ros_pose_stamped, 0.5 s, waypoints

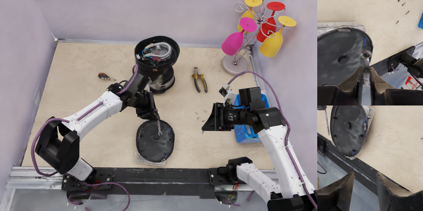R 156 -177 194, 31 61 -73, 20 -79 -58, 36. L 226 17 142, 13 -56 -82, 4 -82 57, 9. Camera -146 61 956, 46 -6 -88, -4 -100 5
right_pose: {position: {x: 0.1558, y: -0.1769, z: 0.1942}, orientation: {x: -0.928, y: -0.047, z: -0.182, w: 0.322}}
right_gripper: {position: 0.0359}
left_pose: {position: {x: 0.2263, y: 0.0169, z: 0.1423}, orientation: {x: 0.952, y: 0.038, z: 0.059, w: 0.298}}
left_gripper: {position: 0.0086}

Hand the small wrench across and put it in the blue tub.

right_pose: {position: {x: 0.1850, y: -0.0729, z: 0.1842}, orientation: {x: -0.905, y: 0.009, z: -0.209, w: 0.370}}
right_gripper: {position: 0.0365}
left_pose: {position: {x: 0.2357, y: -0.0495, z: 0.1823}, orientation: {x: 0.922, y: -0.042, z: 0.088, w: 0.376}}
left_gripper: {position: 0.0000}
